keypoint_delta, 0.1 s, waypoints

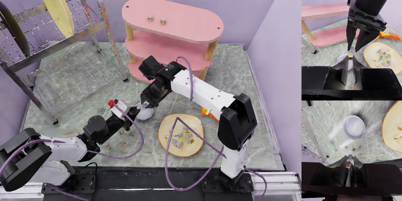R -7 793 460, -18 95 25, 69 30 -66, 20. L -46 790 429, 69 1 72, 72 0 -69, 13. Camera 947, 1 86 51, 100 -1 0

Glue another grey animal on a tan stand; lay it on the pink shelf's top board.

R499496499505501496490496510 L500500500496500504505500495
